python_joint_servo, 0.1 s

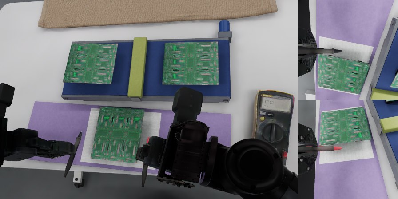R joints -6 -54 35 -132 -134 27 -68, 252 -77 87, 9 42 -90, -18 -88 -43, 12. L joints -1 60 -24 -127 137 37 61, 260 127 83, 7 -44 -90, 14 -88 44, 12. Camera 156 -200 752, 34 18 -92, 7 -98 -17
right.servo_j([-0.101, -0.935, 0.605, -2.302, -2.331, 0.464, -1.183])
right.gripper.move(0.012)
left.servo_j([-0.018, 1.045, -0.422, -2.218, 2.394, 0.654, 1.063])
left.gripper.move(0.012)

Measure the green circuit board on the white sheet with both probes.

right.servo_j([-0.108, -0.971, 0.610, -2.331, -2.206, 0.516, -1.159])
right.gripper.move(0.000)
left.servo_j([-0.022, 1.070, -0.409, -2.244, 2.252, 0.719, 1.008])
left.gripper.move(0.000)
